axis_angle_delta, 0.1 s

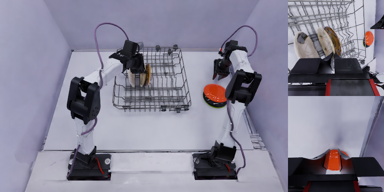R 495 -428 39, 23 -4 -97, -17 -99 0, 30. L 461 37 145, 51 -48 -71, -23 -88 42, 5. Camera -117 47 858, 50 -1 -86, -1 -100 1

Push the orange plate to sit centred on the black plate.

right position: -0.1 0.0 0.1; rotation: 0.60 0.62 0.50 0.2
left position: 0.2 0.1 -0.6; rotation: 0.84 0.01 0.54 0.9; gripper: 0.0
